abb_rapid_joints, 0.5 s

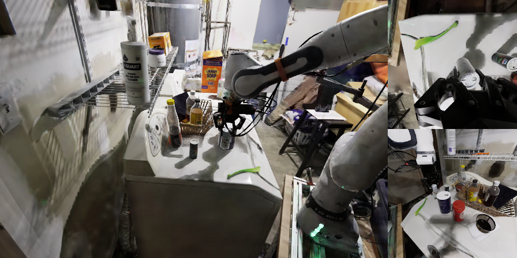R joints -13 -17 1 -141 1 123 58, 427 -86 142, -2 3 -100, 93 36 -1, 42. Camera 267 662 621, 33 -78 -53, -90 -42 6
MoveAbsJ [-12.6,-16.8,0.6,-141.1,0.7,123.0,57.6], vmax, fine, tool0;
g_MoveTo 41.7;

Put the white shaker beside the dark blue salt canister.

MoveAbsJ [-14.1,-13.5,-0.8,-150.0,-1.5,137.1,55.2], vmax, fine, tool0;
g_MoveTo 1.9;
